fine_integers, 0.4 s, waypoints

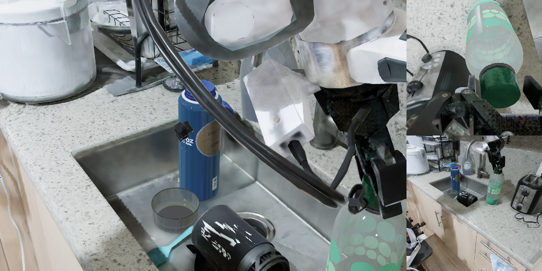R 654 -383 237, 30 -17 -94, 49 87 0, 61. Camera 235 -638 597, 48 69 -54, 82 -57 0
65362,-38284,23747,7125,27073,-1232,6105

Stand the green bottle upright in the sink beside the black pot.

65126,-38274,23931,7127,27099,-1295,5611
